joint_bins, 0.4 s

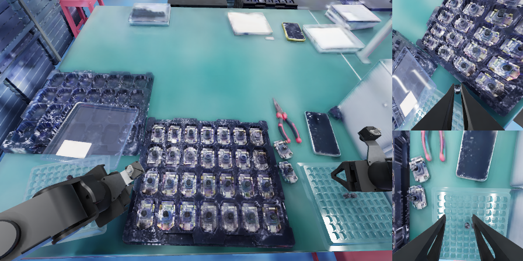R joints -49 57 71 -76 -80 -14 48, 491 -424 65, 35 3 -94, 4 -100 -2, 51. L joints 58 -40 -92 97 47 11 -44, 469 125 81, 49 -27 -83, -79 -53 -30, 12. Camera 330 -21 518, 55 -4 -83, -2 -100 3

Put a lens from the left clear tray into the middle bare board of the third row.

128 128 128 128 128 128 128 132 90 117 139 154 109 192 160 17
